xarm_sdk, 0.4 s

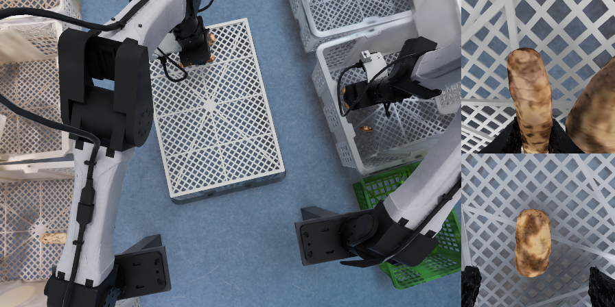R 312 -418 78, 19 2 -98, 9 -100 0, 78. L 452 2 170, -7 -11 -99, 100 2 -7, 20. Camera 143 -17 862, 9 -2 -100, -17 -98 1
right.set_servo_cartesian([312.2, -417.9, 77.7, -179.9, -11.1, 5.2])
right.set_gripper_position(702)
left.set_servo_cartesian([452.4, 1.9, 170.3, -175.8, 6.4, 91.4])
left.set_gripper_position(185)

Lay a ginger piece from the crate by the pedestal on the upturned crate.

right.set_servo_cartesian([311.7, -417.7, 77.3, -179.8, -11.0, 5.1])
right.set_gripper_position(708)
left.set_servo_cartesian([442.6, -1.1, 169.8, -174.2, 5.7, 90.5])
left.set_gripper_position(0)
